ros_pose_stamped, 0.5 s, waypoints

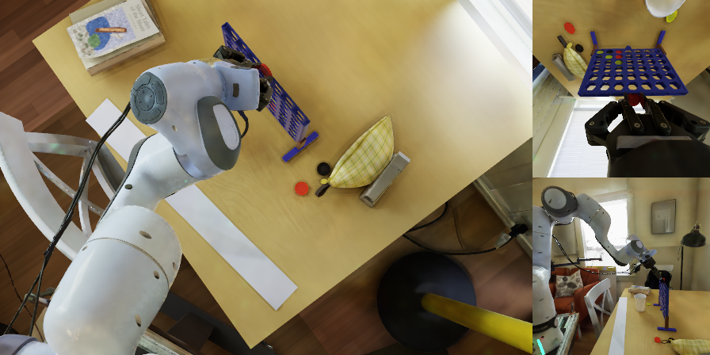R 671 94 260, 53 -22 -82, 38 93 0, 31. Camera 400 -70 1266, 10 6 -99, 49 -87 0
pose: {position: {x: 0.6710, y: 0.0939, z: 0.2601}, orientation: {x: 0.183, y: 0.936, z: -0.058, w: 0.296}}
gripper: {position: 0.0306}

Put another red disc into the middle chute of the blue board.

pose: {position: {x: 0.6710, y: 0.0939, z: 0.2575}, orientation: {x: 0.183, y: 0.936, z: -0.058, w: 0.296}}
gripper: {position: 0.0201}
